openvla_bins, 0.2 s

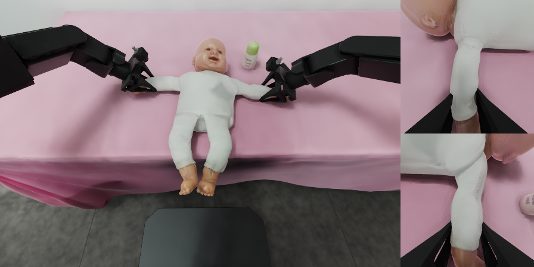R 210 -135 546, -61 23 76, 13 -92 37, 45. L -159 -165 552, 71 25 66, 2 93 -37, 34. Base. Camera 423, 0 -50 -87

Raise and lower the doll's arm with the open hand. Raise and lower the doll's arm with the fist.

127 128 128 128 128 128 85 128 128 128 128 128 128 59 128 128 128
